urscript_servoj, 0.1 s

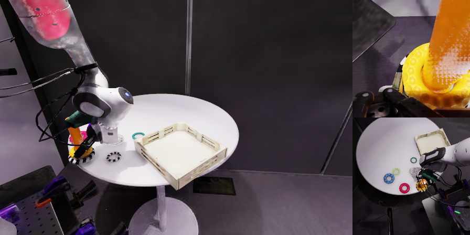R joints 6 22 11 -142 50 133 24, 317 224 41, -42 51 -75, 77 64 0, 88. Camera 180 -485 528, 61 63 -48, 72 -69 0
servoj([0.1111, 0.3859, 0.1888, -2.4776, 0.8696, 2.3154, 0.4152])
rq_move(0)

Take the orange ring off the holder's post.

servoj([0.1100, 0.3852, 0.1901, -2.4776, 0.8696, 2.3154, 0.4152])
rq_move(12)
